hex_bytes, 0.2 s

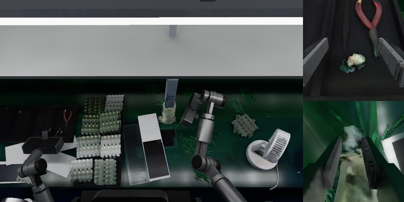R 170 1118 469, -17 98 7, -40 0 -91, 20. L -517 1104 399, 0 62 79, 100 0 0, 51. Camera 1169, 0 89 46, 100 0 0

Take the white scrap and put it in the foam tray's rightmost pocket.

8048017DF800800800FFF8178017EE800800800707
